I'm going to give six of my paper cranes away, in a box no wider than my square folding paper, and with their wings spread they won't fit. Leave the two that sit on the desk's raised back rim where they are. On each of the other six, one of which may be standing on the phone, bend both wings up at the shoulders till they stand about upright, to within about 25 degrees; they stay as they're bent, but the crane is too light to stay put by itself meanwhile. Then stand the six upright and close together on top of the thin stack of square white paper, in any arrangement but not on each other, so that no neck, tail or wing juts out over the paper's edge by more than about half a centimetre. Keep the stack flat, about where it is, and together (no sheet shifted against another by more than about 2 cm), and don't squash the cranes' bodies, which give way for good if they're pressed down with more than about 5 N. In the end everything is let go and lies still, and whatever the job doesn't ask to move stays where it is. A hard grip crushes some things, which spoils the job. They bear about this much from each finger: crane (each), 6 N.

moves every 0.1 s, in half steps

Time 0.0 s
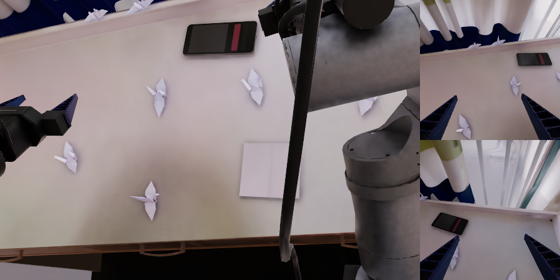C563 R495627354486557581599502516104e508620244 L385630330510558581599502487103e376626224

R503508486496504506460 L504502498496496496460
R506516472493510510460 L506502498491492491460
R511526455487516515460e520508473 L512502499487486485460e482492533
R512532443482520521460e530508468 L514502499483482483475e475490538
R517534437482522521460 L514506495481484483488
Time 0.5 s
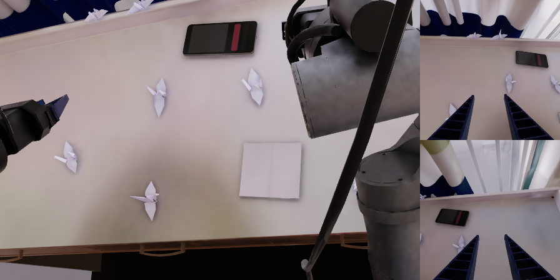C563 R498633343488563576599516502034e511621239 L388631329508566575599489499048e374625230

R513536435482522523476 L516502497481482481500
R515536435482524525492e517508459 L516504497480480478500e497486548
R517536435482524525500e529504458 L518502499480480478500e485482547
R519536433480522521500 L514504497479480480500
R517536433480524523500 L518504497480480478500
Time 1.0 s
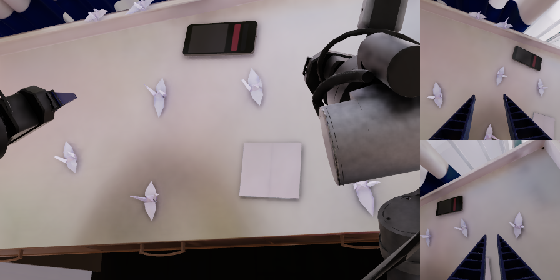C563 R501642326489573567590536476019e512624229 L392633328509578563593472522046e374621241

R515534435482524525500e517504455 L518504497480480478500e465476540
R515536433482524525500e530500452 L518504497480480478500e419462536
R519536437481524519500 L512508495479482482500
R516534439480526521500 L518508495479482480500
R512530447482526521500e517496465 L523508494477482480500e464468527
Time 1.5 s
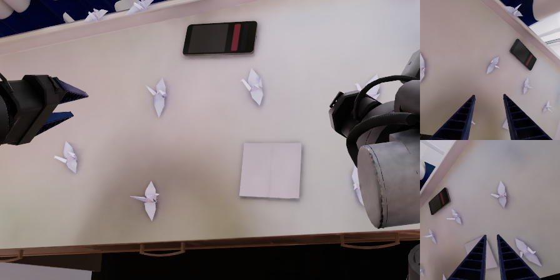C563 R505651310486581556572547450019e514624219 L398634326516586548579459545046e365615250

R514530451481526519500e528492468 L523506494477480480500e472472526
R513526461481526515500 L524506496479480480500
R508522467481528515500 L527508494480480478500
R506520470481528515500e517494493 L531510492480480478500
R508518475483528513500e529492492 L531510492480480478500
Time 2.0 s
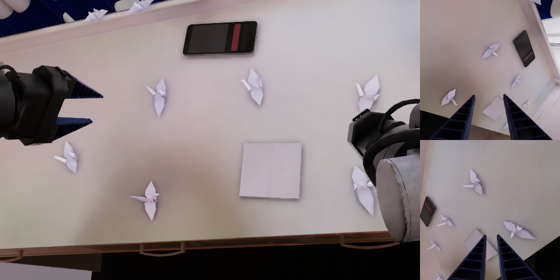C563 R507657301486588545549546426019e517623215 L405637324526590535560457567046e363611254

R510520473481526511500 L535510491480480478500e499492510
R504520472481526513500 L535510492480480478500e495492510
R504518476483528515500e516494497 L533510492479482480500
R506518476481530515500e527490494 L537510491478480478500
R510518473481526511500 L541510491478480478500
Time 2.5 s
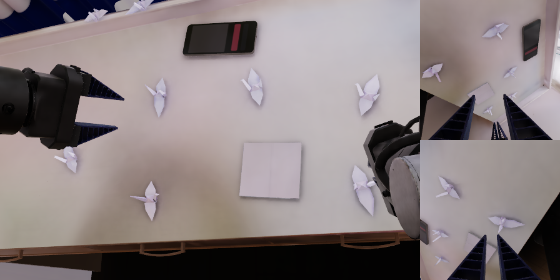C563 R508662294485593533522536409019e521622214 L414639321538589523537462585046e366611256

R506516476483524511500 L539510491480480478500e492498499
R503512484489518509500e523492492 L539510491480480478500e482496497
R501508490493512508500e535486489 L531516488479480480500
R505506490494504502500 L537514487478480478500
R502502496 L541512489478480476500e499506490
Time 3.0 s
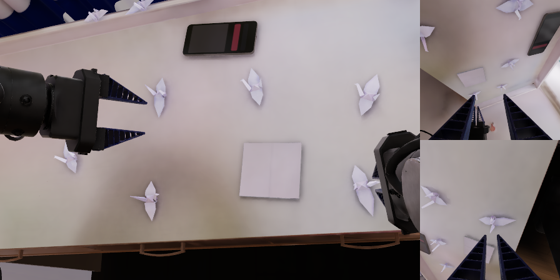C563 R509664290483595527509529405019e525621212 L425641319553583515513475596046e367612254

Re532484494 L537512493482482479500e489502491
Re543480491 L527516490483484485500
R502504496 L521510491487488489500
L518506495491492491500
Re527484494 L508502499494494496500e486496499
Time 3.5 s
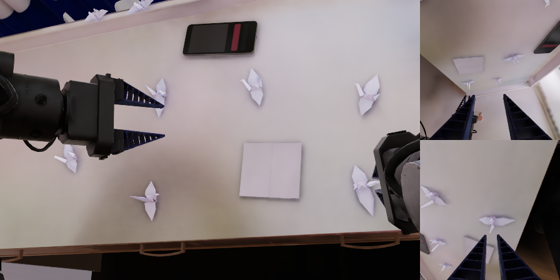C563 R509664290483595527509529405019e529619212 L431643317561578511500486599046e367614252

Re531484494 Le482494501
L496502500
hold
hold
hold
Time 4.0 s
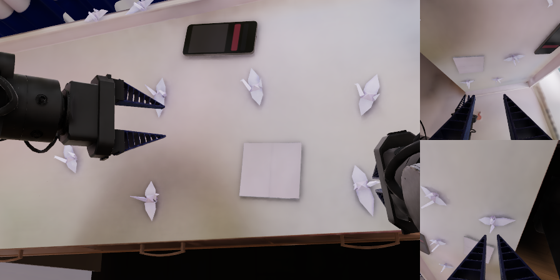C563 R509665290483595527509529405019e532617211 L431644317561578511499486599046e365613252

hold
hold
hold
hold
R500514504
R497526508
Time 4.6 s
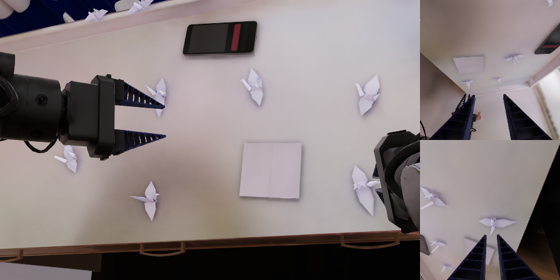C563 R509666291483595527509529405019e532617211 L431644317561578511499486599046e365613252

R495536510
R493542512e506496500
R493534510e510494501
R498526506
R498512504
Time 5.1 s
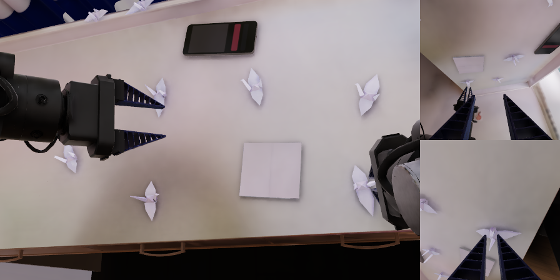C563 R508675293483595527509529405019e532617212 L431644317561578511499486599046e365613252

R498502502
hold
hold
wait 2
R500498502502498500487
R500500502502498500487
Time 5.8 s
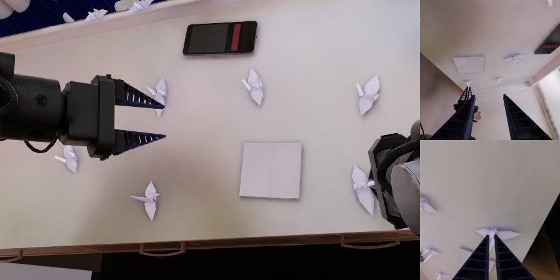C563 R508675293483595527510529405008e532617212 L431644317561578511499486599046e365613252

R500500500500500500495
hold
hold
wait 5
R494480504
R490458505
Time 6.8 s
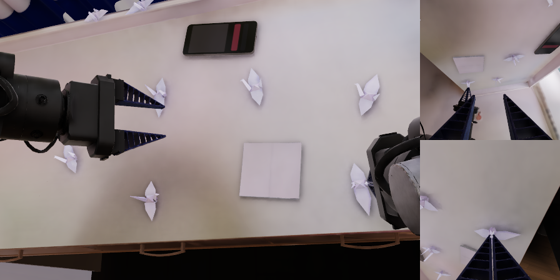C563 R507672293483595527509529405004e532617213 L431644317561578511499486599046e365613252

R469440516504500504500
R448432522503502510500
R421444532505502518500e501498540
R409458539506500525500e495500538
R403468535506500525500
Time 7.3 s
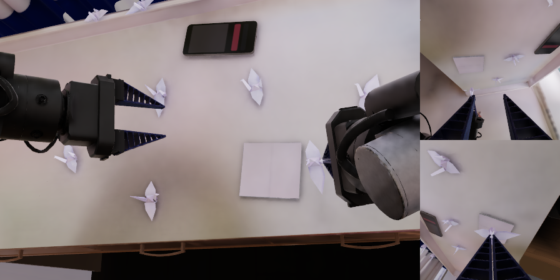C563 R489658300470590531503533406004e531617222 L431644317561578511499486599046e365613252

R401470539506502527500
R399470539504502528500
R401470537504502528500
R399468537506502527500e466510528
R399468537504502526500e468506528
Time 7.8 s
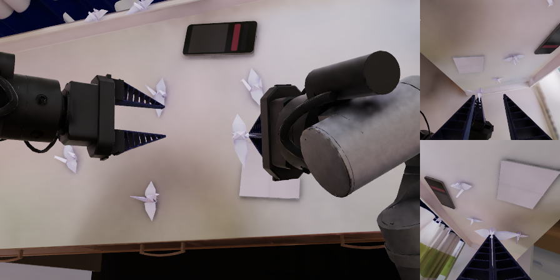C563 R463650311449578536492537408004e521621229 L431644317561578511499486599046e365613252

R407472533504500524500
R418476530504502522500
R440484522503502516500
R459488513501500512500e503496514
R481496507e515494511
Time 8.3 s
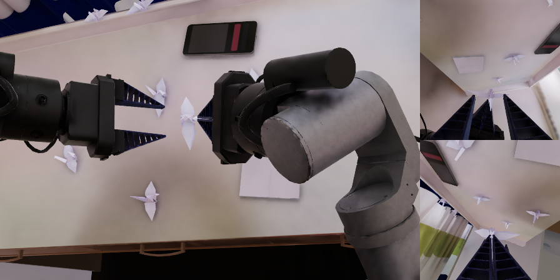C563 R446645317438568539485538409004e515622233 L431644317561578511499486599046e365613253

hold
hold
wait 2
L512510505502506504500
L521520510503512508500
L531524510502510506500
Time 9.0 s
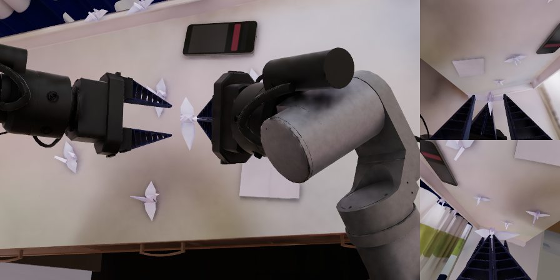C563 R446645317437568538485538409004e515622233 L434646318559580510504485599046e367612255

L534526506500506504500
L532512500e507492513
L528496498e499492512
L520484497502502502485
L518478495502502500485
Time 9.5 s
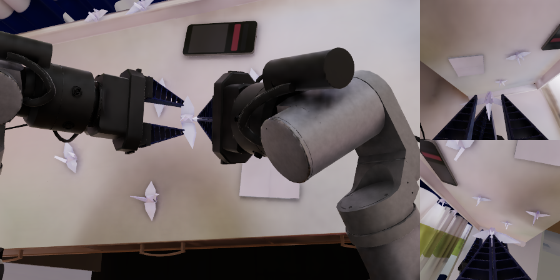C563 R446645317438568539485538409004e515622233 L441647318558581509507485599037e369610258

L518476495500502500491
L518478495
L512486497502500498488
L506496496502500498488e494496502
L502500498500500500493e494496502
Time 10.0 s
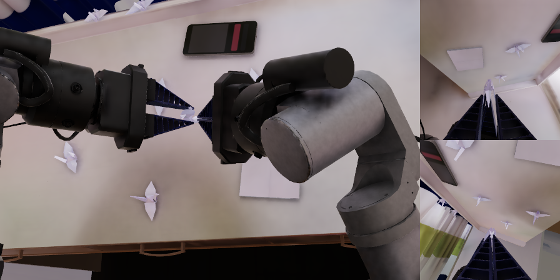C563 R446645317438568539485538409004e515622233 L443643317558581509507484599021e369610259

hold
hold
hold
hold
L490492499500500500510
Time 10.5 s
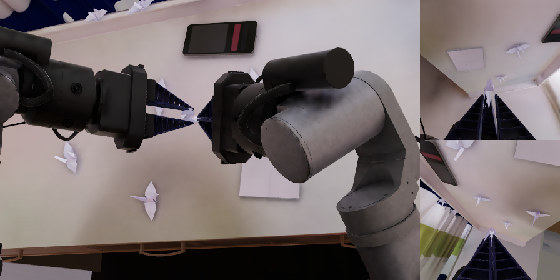C563 R446645317438568538485538409004e515622233 L443643317558581509507485599022e368609259

L478482498500500500510
L464470499500500500506
L458466499
L460468499e458476505
L466470500e456472505
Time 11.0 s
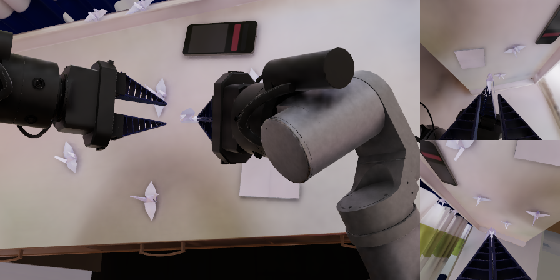C563 R446645317438568538485538409004e515622233 L435636317558581508507485599029e362606260

L482486501
L496496502
hold
hold
R513504493496502494500
R527508486495504488500
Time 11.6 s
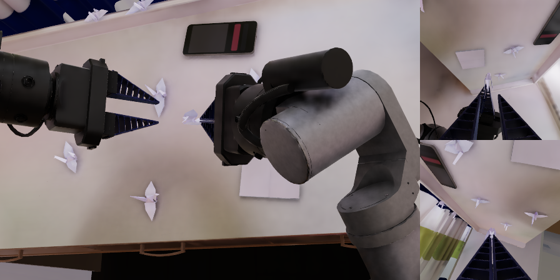C563 R448646316440570538485537408004e516621234 L433635317558581508507485599029e360604260

R544512479493504479500
R554518472490504473500e536486505
R560520468490504471500e538484507
R565520467490504469500
R565520465488506469500
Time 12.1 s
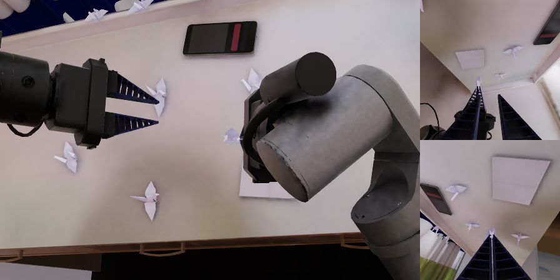C563 R464651307462587532488530405004e524618234 L433635317558581508507485599029e360604260

R565518465488506469500
R563524466488506469500
R563530466488506469500e543472515
R538548477492502477500e540478507
R515566487495500484500
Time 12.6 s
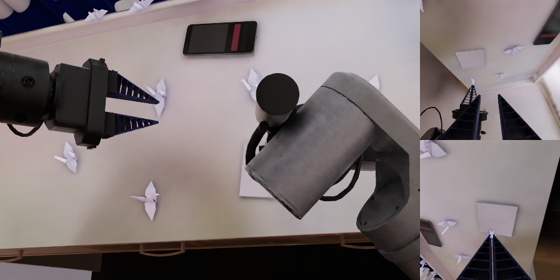C563 R477659300485596525490524403004e531614237 L433635317558581508507485599029e360604260

R497562490496500494500
R490548493
R494524500e506498498
R498508498e508494505
hold
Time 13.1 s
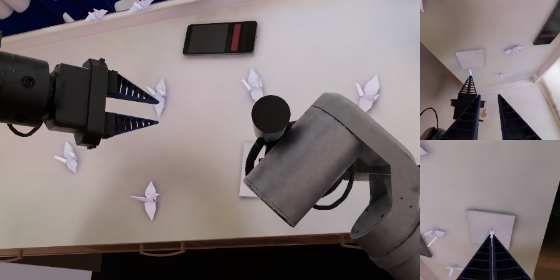C563 R476669299487596523490522403004e531615235 L433635317558581508507485599029e360604260

hold
hold
R498506502
R494514502
R494518502
R492518499
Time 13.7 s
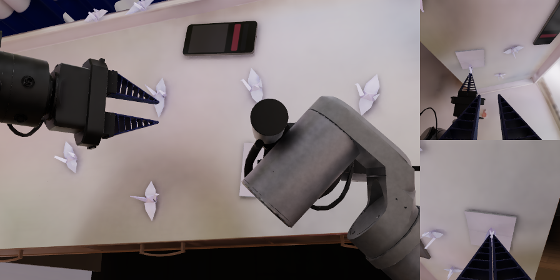C563 R476671300487596524490523403004e530616235 L433635317558581508507485599029e360604260

R496510500
Re506496502
R500500500500500500508e508496505
R502500500500500500508
R500500500500500500505
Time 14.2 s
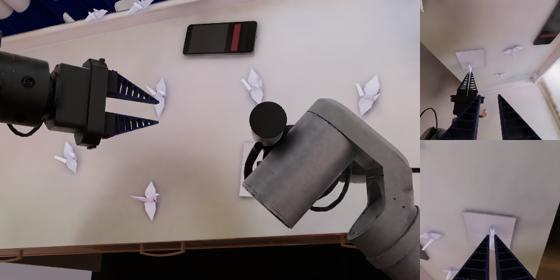C563 R475672299487596523490522403010e531615235 L433635317558581508507485599029e359604260

hold
hold
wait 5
R502478496 L480508499498496502488
R505458492 L458516499498492502488
R500432494 L430528499494488502493
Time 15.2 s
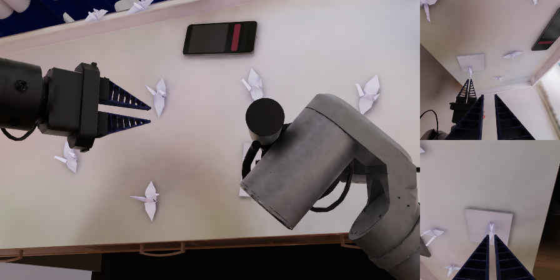C563 R476669298488597523490522403011e531615236 L429636317557582509505485599019e357604258

R499416492502498504500 L412534498494484504500
R469424510503494518535e520474532 L398540499492480505500e445492456
R444442526502492528535e513476535 L396542498492482503500e447490456
R433466537500490532521 L392544500492480503500
R427482541500490534500 L394544496492480503500
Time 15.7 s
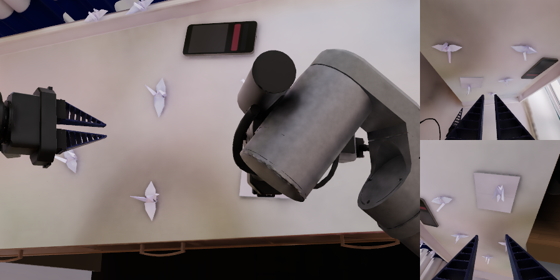C563 R466653301469593521493520402045e533611242 L403645317553584513490491599018e345603248

R425488539498492534500 L394542496492480505500
R425488539498492534500 L394542498492478505500
R425488541497490536500 L396544498492476503500
R425490539497490536500 L396546496490474503500
R427488541498492534500 L398546497490470505500
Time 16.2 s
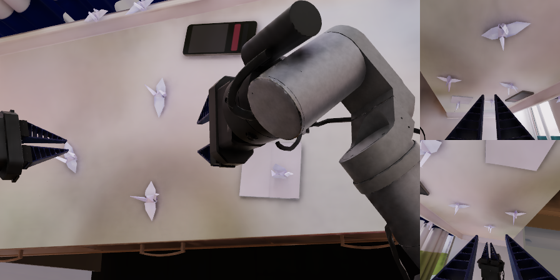C563 R443649311437576514497516401045e523613248 L374657317546587517468498595018e339601240

R425488539498492534500 L402544497490466505500
R431488537498492532500 L414540496490466505500
R439492534496494528500 L426536497492468505500
R456494527497496520500 L448528496494478504500
R469496518497496514500 L462520495496484502500
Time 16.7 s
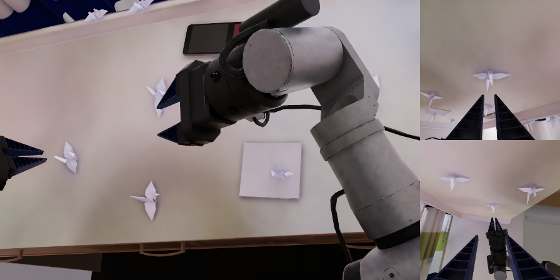C563 R427647319420559507501514401045e512613254 L356666317537590522446502584018e337601236

R485496511499498508500 L480510499498492502500
R496498506 L490506497
L498502498
hold
hold
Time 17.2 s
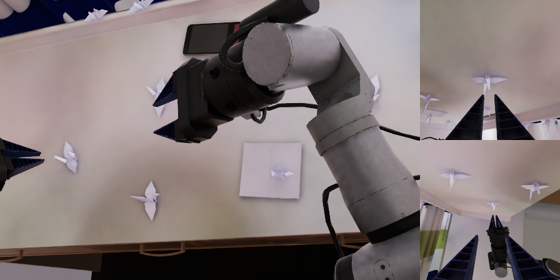C563 R426646320418557507501514401045e512613255 L354666317536591522444502583018e336601236

R515502493500504494467
R531506486501506486467
R554512474504506476480
R565512467502508470500
R571514461502510466500
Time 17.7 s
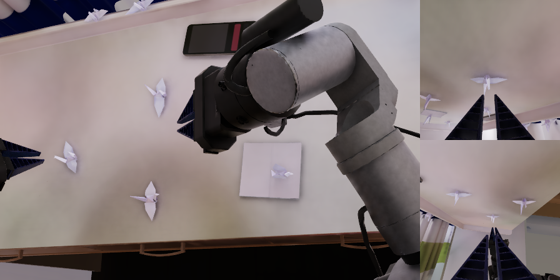C563 R438649315432572513496515401013e520613250 L354667317536591522444502583018e336601236

R573512459505508464500
R575512457503508464500
R575512459503510464500
R575514459503510464500
R573514459503508464500
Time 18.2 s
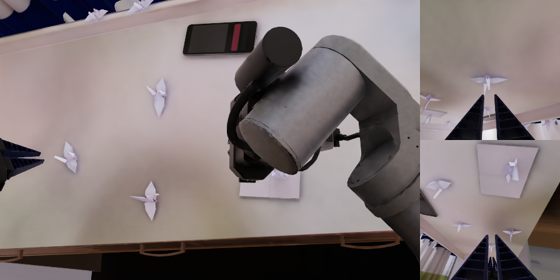C563 R459653305461590520492518402013e530611244 L354667317536591522444502583018e336601236

R575514459503508462500
R575514459503510464500
R562534468502506472500
R552554478502504478500e530488480
R531554488499502488500e523490486
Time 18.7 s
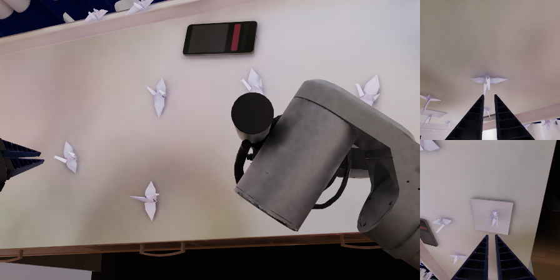C563 R474660298486596524490523403013e536609241 L354667317536591522444502583018e336601236

R514544495
R506524498
R504510498
hold
hold
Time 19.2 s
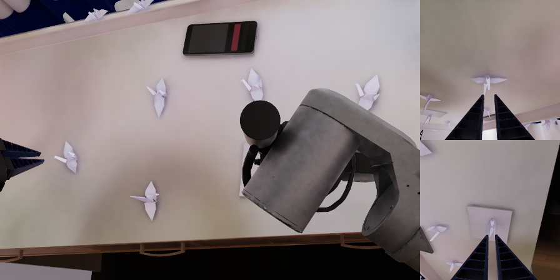C563 R476665298488596523491522403013e537609239 L354667317536591522444502583018e336601236

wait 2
R500512500506502498500
R502524502510506499500
R496530498506504498500
R496530502506504498500
R496526504
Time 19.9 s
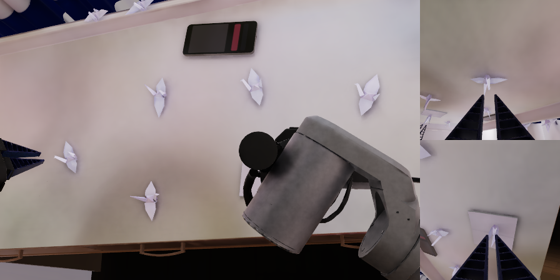C563 R476671299490595531488530405013e536611235 L354667317536591522444502583018e336601236

R498522500
R498512502
R498504500
hold
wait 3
R496500500
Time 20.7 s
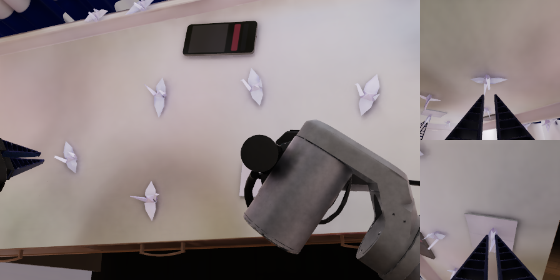C563 R476673300490595531488529405013e536612235 L354667317536591522444502583018e336601236

hold
hold
R502500500500500500493
R500500500500500500493
hold
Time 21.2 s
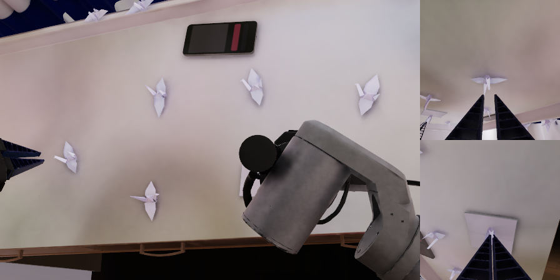C563 R475673299490595531488529405004e536612235 L354667317536591522444502583018e336601236

hold
hold
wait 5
R500492496
R499486490
R497488484
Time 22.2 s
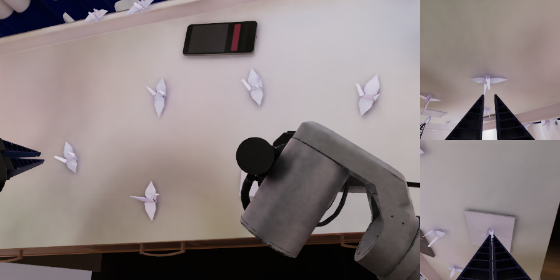C563 R475671298490595531488529405004e536612235 L354667317536591522444502583018e336601236

R496496478
R497506480
R497512484
R499508492
R498502496
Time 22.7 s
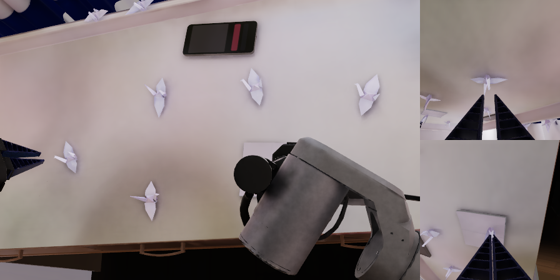C563 R475673295490595531488529405004e536612232 L354667317536591522444502583018e336601236

R498498500500500500508
R500498500500500500508
R500500500500500500505
hold
hold
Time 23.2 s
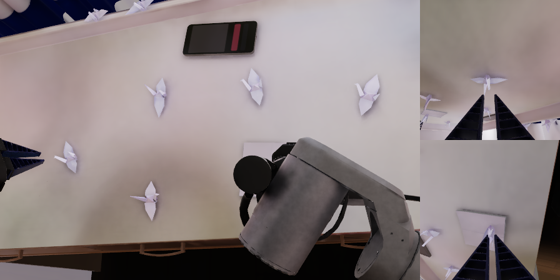C563 R475673295490595531488529405011e536612233 L354667317536591522444502583018e336601236

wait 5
R500478494
R503458488
R501432490500498504500
R497416490500498506500
R469428516501494516535
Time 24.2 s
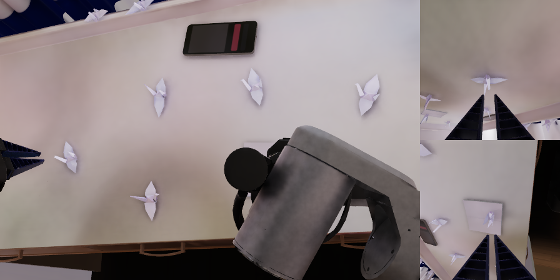C563 R473659292486595529488527404017e538610235 L354667317536591522444502583018e336601236

R439452534500488528535
R431472545498488534522
R430482547496488534500
R432486549496490534500
R430486549496490534500
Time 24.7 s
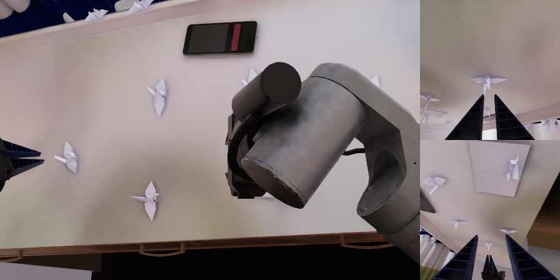C563 R454652303454586522493521403046e533611242 L354667317536591522444502583018e336601236

R430488547496490534500
R430486547496490534500
R432488547496490534500
R430486549496490534500
R437488546494490530500
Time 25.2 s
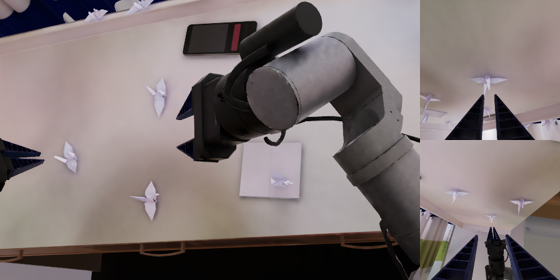C563 R435648314427567513498517401046e522613250 L354667317536591522444502583018e336601236

R443490542494490528500
R458494531497494520500
R472496522497498514500
R487496511497498508500
R498498506
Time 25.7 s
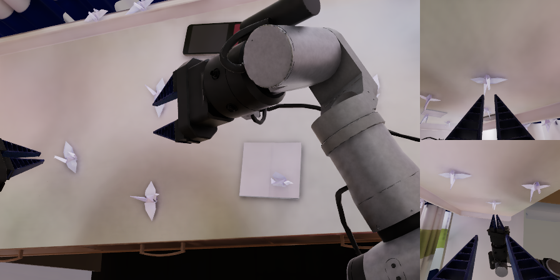C563 R426646320418557507501514401046e514612256 L354667317536591522444502583018e336601236

hold
hold
hold
L506510504
L514522507500498500500
L523528512
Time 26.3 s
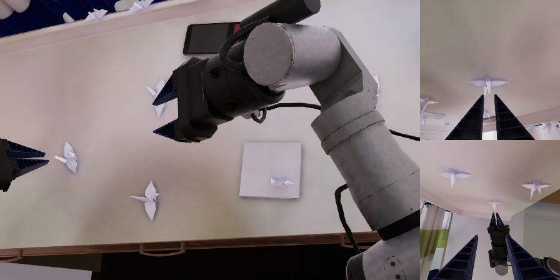C563 R426646320418557507501514401046e513611256 L356670317536591522443502582018e338602236

L523530514500496498500
L517526511
L514520507
L508510507
L504502504
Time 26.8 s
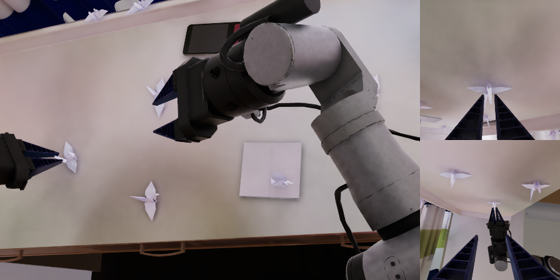C563 R426646320418557507501514401046e513611256 L359675319536591522442503581018e340604238

L502498504
L502498504
L502498504
hold
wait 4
L500500500500500500488
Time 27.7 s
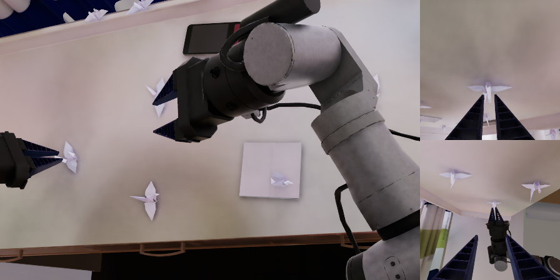C563 R426646320418557507501514401046e513611256 L359674319536591523442503581015e340604238

L500500500500500500488
L500500500500500500495
hold
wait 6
L506480500
L512458499
